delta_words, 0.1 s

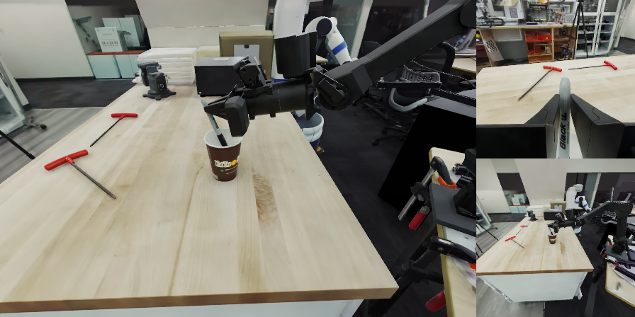R -60 161 428, -96 19 18, 18 0 98, 8. Camera 334, -1 56 83, 100 1 0

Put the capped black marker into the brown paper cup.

R right 1 down 9 tipaway 0 close 8
